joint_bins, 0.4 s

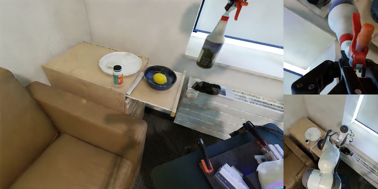R joints -34 -8 16 -132 13 145 -23, 560 -161 371, 38 -2 -93, 10 99 2, 21. Camera 62 417 484, 66 -28 -70, -33 -94 7

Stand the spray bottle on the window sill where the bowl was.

122 141 121 142 117 127 141 0
